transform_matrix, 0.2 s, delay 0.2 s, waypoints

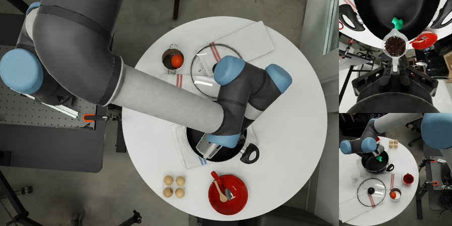R 591 -146 258, -39 -66 -64, 86 -51 -1, 12. Camera 438 -129 1058, -1 8 -100, 99 10 0
matrix: 0.318 0.863 -0.393 0.591 0.554 -0.505 -0.662 -0.146 -0.769 -0.007 -0.639 0.258; gripper: 0.012

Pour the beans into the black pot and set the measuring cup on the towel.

matrix: 0.157 0.867 -0.473 0.605 0.271 -0.498 -0.823 -0.124 -0.950 0.001 -0.314 0.237; gripper: 0.000
